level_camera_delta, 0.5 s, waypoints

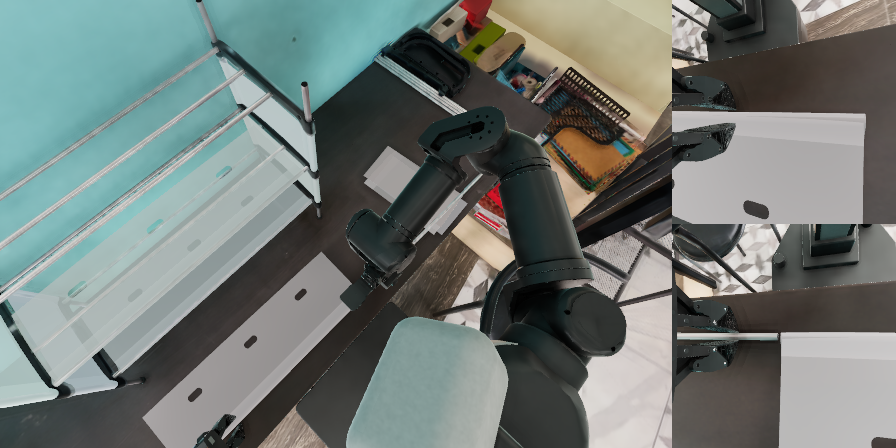R 125 978 191, 6 100 6, -70 0 71, 9. L -252 980 -177, 10 96 28, -69 -14 71, 16. Camera 996, 0 94 34, 100 0 0

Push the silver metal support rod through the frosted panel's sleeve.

R498497500500500500491 L500500500500500500484
